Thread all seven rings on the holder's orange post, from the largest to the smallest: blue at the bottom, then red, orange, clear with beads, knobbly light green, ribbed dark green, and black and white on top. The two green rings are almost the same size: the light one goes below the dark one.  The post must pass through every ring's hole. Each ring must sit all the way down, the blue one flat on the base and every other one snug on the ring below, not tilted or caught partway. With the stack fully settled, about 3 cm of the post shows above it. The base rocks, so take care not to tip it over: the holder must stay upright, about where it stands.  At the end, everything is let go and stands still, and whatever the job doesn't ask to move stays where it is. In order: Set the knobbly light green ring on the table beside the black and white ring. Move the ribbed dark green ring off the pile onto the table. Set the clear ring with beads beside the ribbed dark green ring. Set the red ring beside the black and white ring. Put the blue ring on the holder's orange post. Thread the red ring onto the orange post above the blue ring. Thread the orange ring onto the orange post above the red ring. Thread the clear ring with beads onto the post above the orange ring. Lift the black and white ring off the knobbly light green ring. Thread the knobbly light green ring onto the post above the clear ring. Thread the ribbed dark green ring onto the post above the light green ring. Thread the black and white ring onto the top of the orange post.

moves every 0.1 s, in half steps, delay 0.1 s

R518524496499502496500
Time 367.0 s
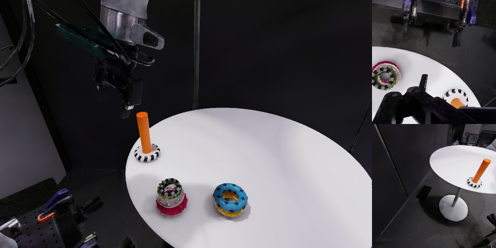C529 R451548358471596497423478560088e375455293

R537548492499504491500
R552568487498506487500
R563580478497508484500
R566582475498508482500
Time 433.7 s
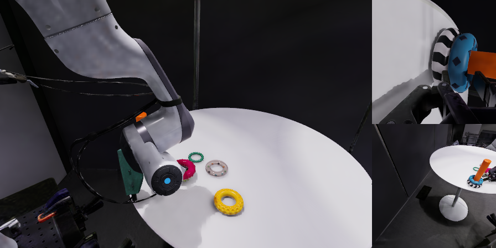C529 R461609398469544584484410541039e430474323

R498492495
R497492497
R496494499
R494496500
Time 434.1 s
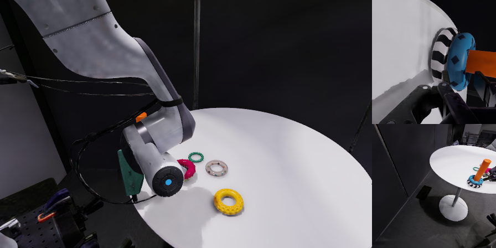C529 R461608397469544584484410541039e430474322

R494498500
R495500502
hold
hold
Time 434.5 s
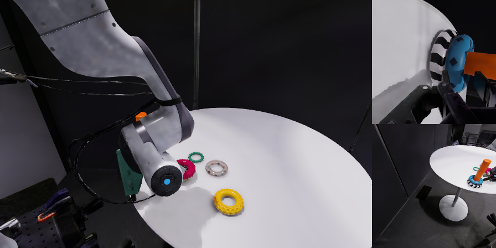C529 R461608397469544584484410541039e430473322

hold
hold
R504502499
R504502499
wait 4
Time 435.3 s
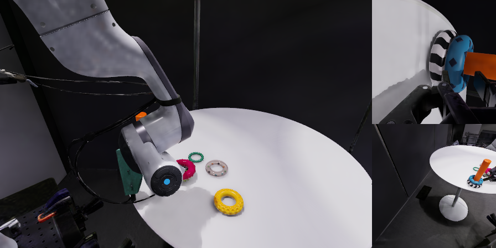C529 R461607397469544584484410541039e429473322

R524480481
R544458460497500497500
R563450442495500496500
R572446434
R566452439498500499500
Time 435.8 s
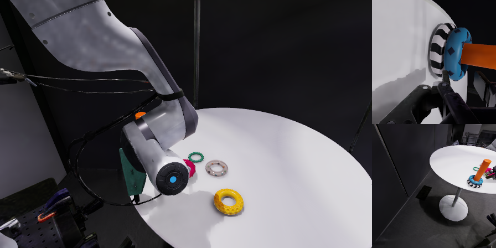C529 R468603390470547583483412544039e428471319

R564464440498498499500
R564474440
R560480445
R564486444499498502500
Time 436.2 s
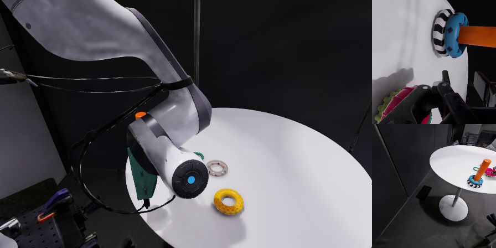C529 R477597381471549582482413546039e426469315

R568494441
R566502445499496502500
R568518446
R567532450499494502500
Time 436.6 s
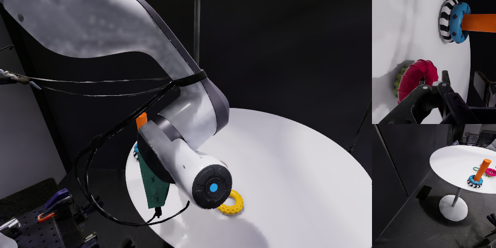C529 R486595373473551582482414547039e428470312

R563540454499494504500
R547536468499494504500
R536542483501494504500
R524544492501494503500
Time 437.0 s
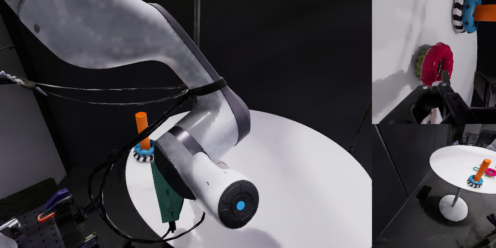C529 R494599366473552581481415549039e433474311

R518546498501494503500
R516544497501494503500
R514540496
R514536496
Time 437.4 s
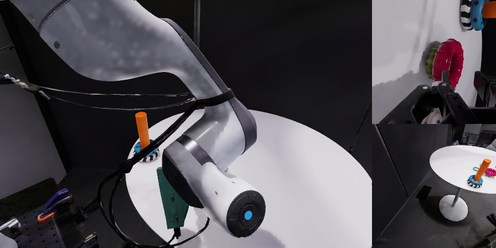C529 R496604365472552580483415549039e437478311

R514534496
R512532496
R512532496
R510528495
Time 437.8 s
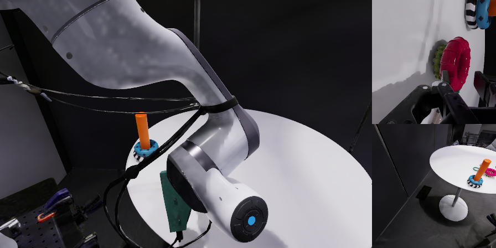C529 R497607365471552580483415550039e439480312

R510524497503496497500
R508520496503496497500
R507516498503496497500
R507514498503496497500
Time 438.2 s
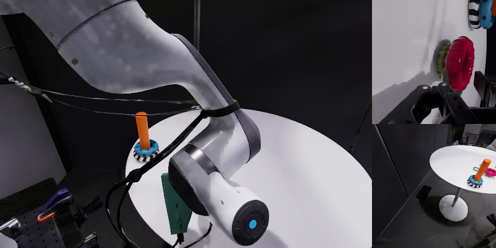C529 R497608365471552580484415550039e440481312

R507514498503496497500
R505514498
R503510499
R501504503
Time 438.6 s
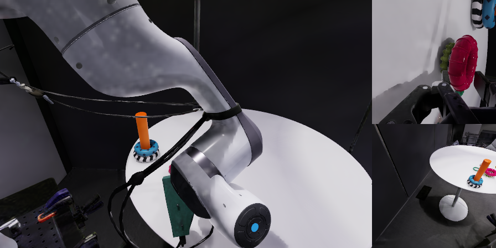C529 R498610365471552580482415549039e441482312

hold
R501496504
R499496504
R499496504
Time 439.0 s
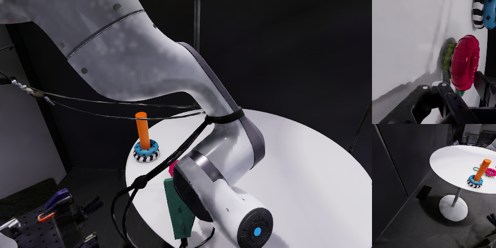C529 R498610365470551580481414548039e442483312

R497498501
hold
hold
hold
